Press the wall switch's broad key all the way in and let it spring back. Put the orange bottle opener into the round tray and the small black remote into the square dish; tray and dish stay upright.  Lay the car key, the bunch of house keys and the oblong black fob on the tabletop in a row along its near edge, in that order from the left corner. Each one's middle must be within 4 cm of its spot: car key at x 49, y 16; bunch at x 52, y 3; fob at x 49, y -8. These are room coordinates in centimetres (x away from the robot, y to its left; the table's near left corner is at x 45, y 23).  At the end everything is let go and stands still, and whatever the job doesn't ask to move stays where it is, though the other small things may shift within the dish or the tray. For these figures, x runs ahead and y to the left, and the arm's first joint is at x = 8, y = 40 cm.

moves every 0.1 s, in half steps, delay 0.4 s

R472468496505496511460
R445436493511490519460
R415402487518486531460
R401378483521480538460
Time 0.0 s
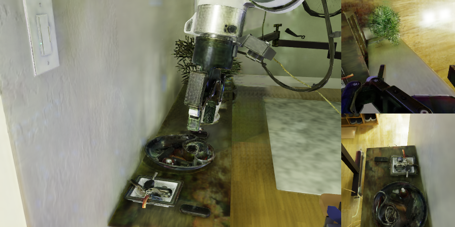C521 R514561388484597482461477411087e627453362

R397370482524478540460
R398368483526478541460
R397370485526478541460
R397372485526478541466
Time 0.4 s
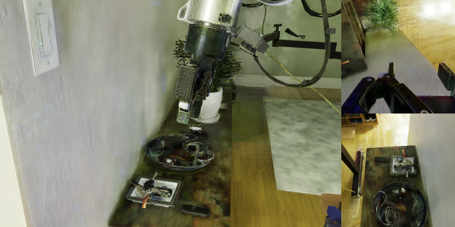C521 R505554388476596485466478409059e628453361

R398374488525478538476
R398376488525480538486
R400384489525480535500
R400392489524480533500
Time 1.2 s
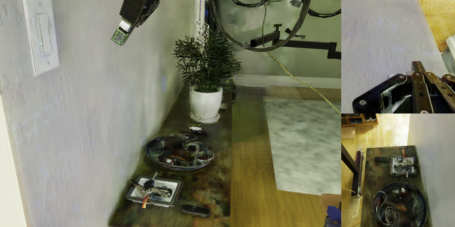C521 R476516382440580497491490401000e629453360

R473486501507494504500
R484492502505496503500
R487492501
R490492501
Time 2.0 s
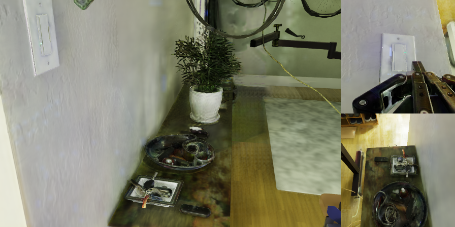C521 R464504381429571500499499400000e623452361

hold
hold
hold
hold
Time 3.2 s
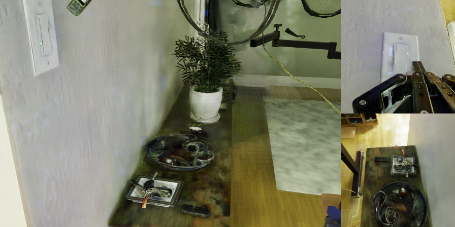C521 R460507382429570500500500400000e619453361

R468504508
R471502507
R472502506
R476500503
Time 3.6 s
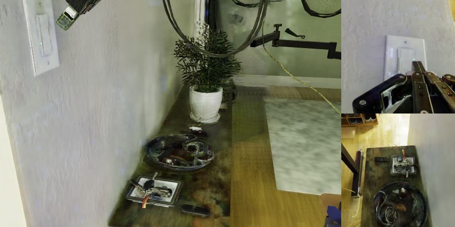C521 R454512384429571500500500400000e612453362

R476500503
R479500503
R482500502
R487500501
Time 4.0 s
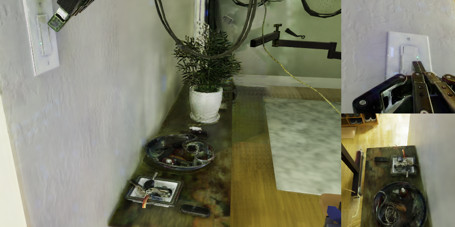C521 R451513385429570500500500400000e608454362

R492500502
R492500502
R492500502
R492500502
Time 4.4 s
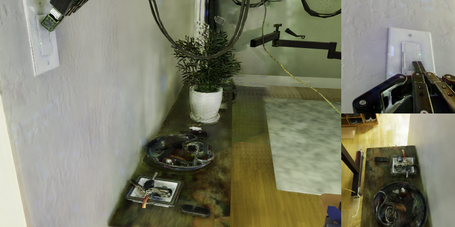C521 R448513385429570500500500400000e606454362

R492500502
R492500502
R492500502
R492500502
R492500502
R492500502
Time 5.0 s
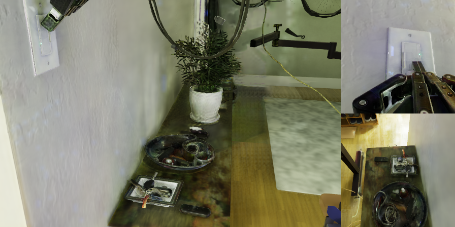C521 R448513385429570500500500400000e606454362

R492500502
R492500502
R522502500498500499524
R549504499498500499524
R563504499498500499522
R577506500500500500512
R582506499
R582508496
R576508497
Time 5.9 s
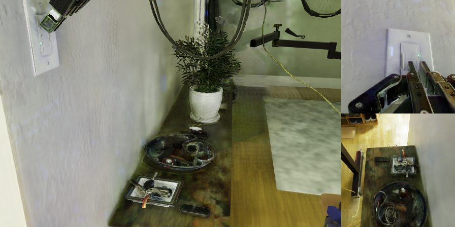C521 R449513385429570500500500400017e607454362

R568508499
R558508500
R552508501
R548508500
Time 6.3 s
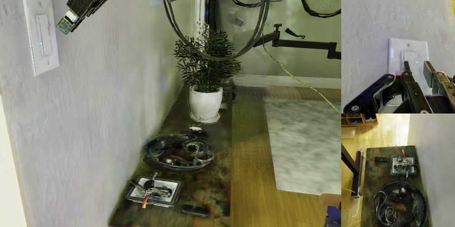C521 R456513385429570500500500400024e613453362

R547508502
R547506502
R539504502
R534504503
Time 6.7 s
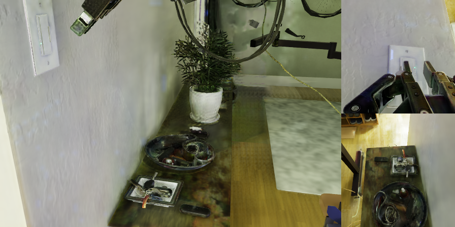C521 R462514385429570499500499400024e618453362

R529502503
R527504503
R524504504
R522504503
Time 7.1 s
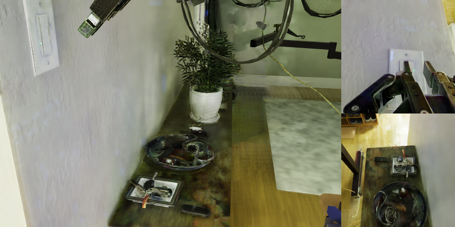C521 R464515385429570499500499400024e621453362

R521502502
R516500501
R511498502
R504500501
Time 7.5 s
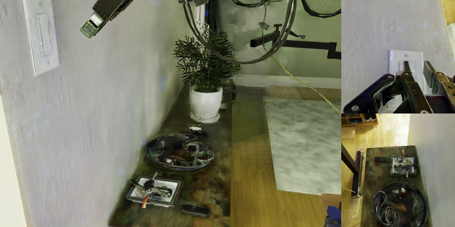C521 R465515385429570499500499400024e622452362

hold
R496502499
R494502498
R494500498
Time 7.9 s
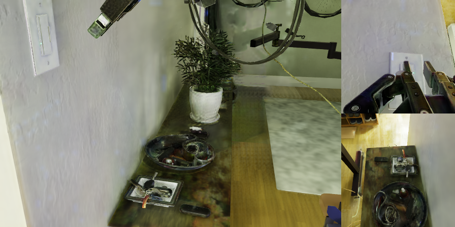C521 R468515386429570500500499400024e624453362

R494500501
R494500501
R494500501
R494500501
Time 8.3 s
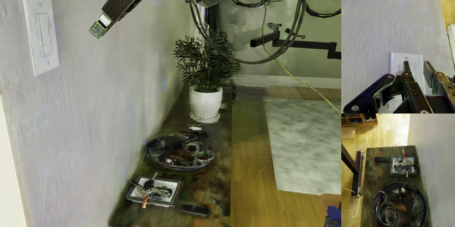C521 R468515385429570500501500400024e625453362

R494500501
R493508503497504498500e488500500
R488526511490508493500e474500502
R482554524482516488500e453500505
R475590538473526480500e427502509
R471628555463534473500e400508513
R468660567455544466500e376514514
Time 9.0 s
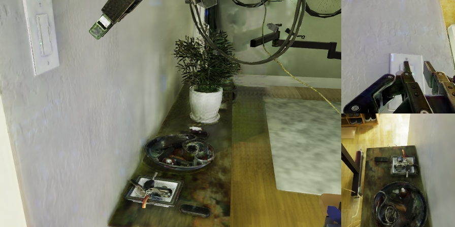C521 R468516386429571500500500400024e624453362

R469686576453554462500e353526513
R473706581453562459500e337538508
R484720590454570458500e326554503
R493726598458576455500e318572493
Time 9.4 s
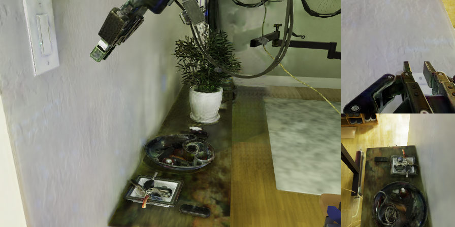C521 R467529392436577500486489402024e615453363

R502722602465582455500e317590483
R509714606473584458500e320606472
R517700609482586462500e328622463
R522682612491584466500e341636455
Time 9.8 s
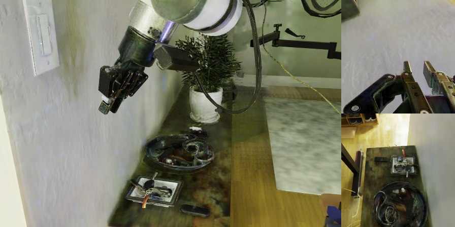C521 R467561405454589499452474416024e595458364

R523660611501580469500e357646449
R518634608508574474500e374652444
R511608600514568478500e393656441
R503586590518560483500e410654441
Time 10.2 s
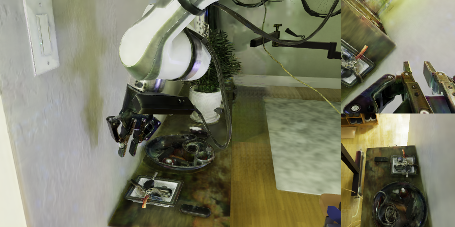C521 R474594422475597501417479448024e571471363

R492564578520552487500e428648443
R484548564520544492500e444638447
R478532552520536494500e458624451
R475520538518528498500e471606457
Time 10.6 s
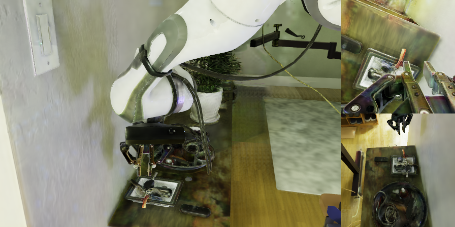C521 R482617439492599510402494484024e553491357

R471508526514520500500e481584463
R471496512509514501500e490558472
R470486502505508503500e494534480
R471480493
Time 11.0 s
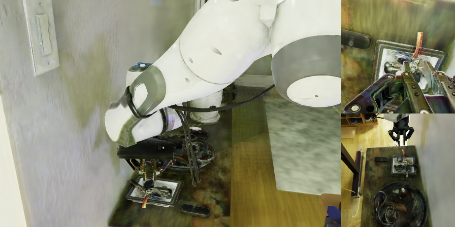C521 R484627450502598521400501507024e545509352

R473476490
R476476486
R477476485
R478478486
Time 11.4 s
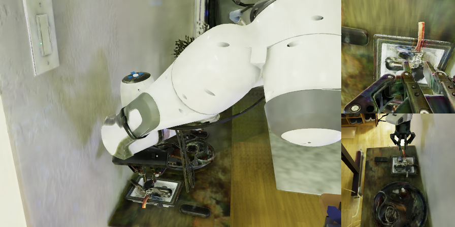C521 R484630454506596527401502514024e543518349

R486486488
R494496494
hold
R505504503
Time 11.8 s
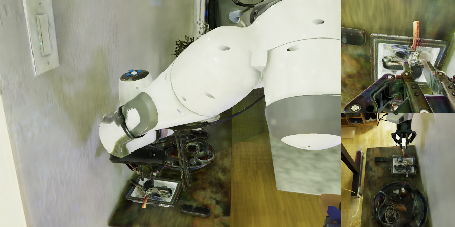C521 R482628453504596526401500515024e543519349

R505502503
R505502503
R503500502
hold
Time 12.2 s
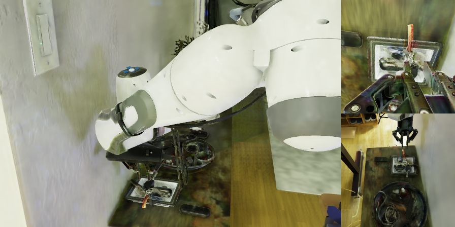C521 R480627452503597526401500515024e543519347

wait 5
R497530493500494500500
R495556489500488500500
R495558489500488500500
R493568496502486501500
R491564499502486501500
R487558501502486501500
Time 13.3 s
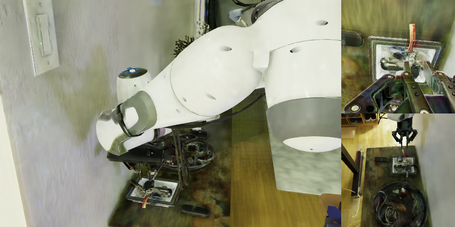C521 R481628451504597525401500514024e543519348

R485552505502488501500
R484546506503488502500
R484540506502490504500
R484536506502490504500
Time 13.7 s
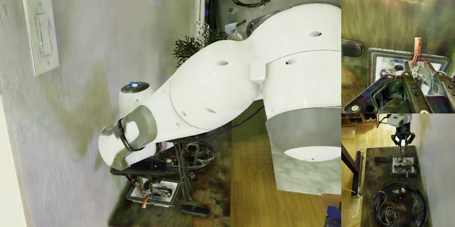C521 R482637449503597525400501510024e542522348

R485526505502492504500
R487524506501494503500
R487524506
R487528506
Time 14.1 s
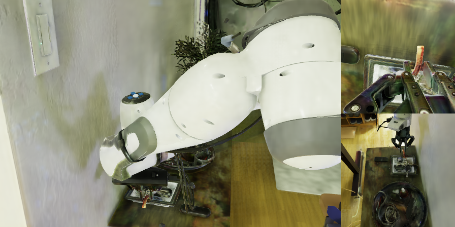C521 R481642449503597525400501507024e542526349

R487528506
R487524506
R488518507503496502500
R487514506503496502500
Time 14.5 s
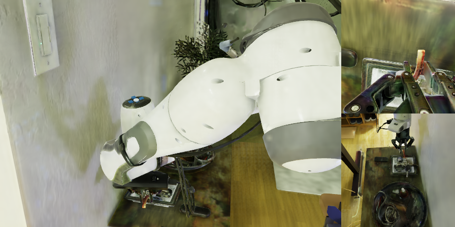C521 R481645449502597525400501506024e541527349

R487512506
R488510504
R489510505
R492510504
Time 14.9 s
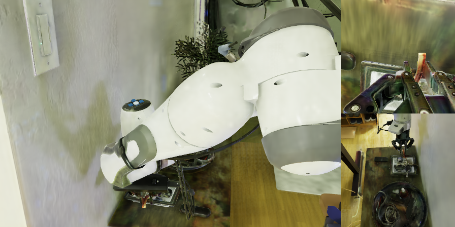C521 R481647449503597525400501505024e541528350

R495508504
R496504502
hold
hold
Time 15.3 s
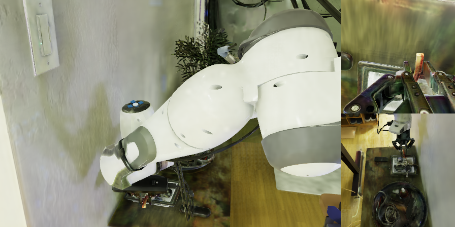C521 R480647449502597526400501505024e541529350

hold
hold
hold
hold
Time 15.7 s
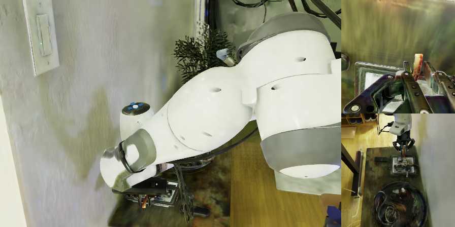C521 R480648450501596526400500504024e541530351

R503498499500500500476
R503498499500500500476
R503498499500500500478
R503498499500500500488
R503498499500500500490
R503498499500500500490
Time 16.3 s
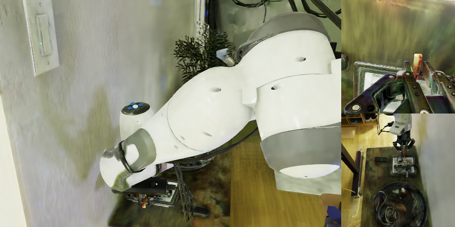C521 R479648450501597526400500504016e541530351

R503498499500500500490
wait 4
R504484486
R506472473
R506440468
R506412468500498500490
R514396507503496499490
R525394543504494498490
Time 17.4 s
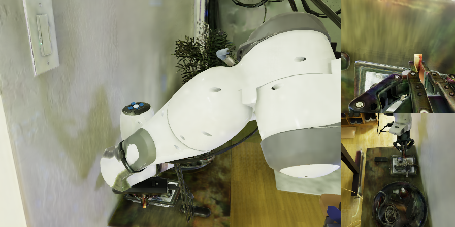C521 R480648450501596526400500504010e541529350

R535426571504494498490
R538456587503494495490
R537482594503494495490
R524494576503494495490
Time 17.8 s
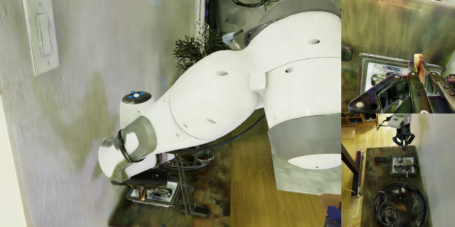C521 R479638449499596528400498502010e542524347

R514496576504494498490
R505498580504492498490
R504500589506492499490
R501504575506492499490
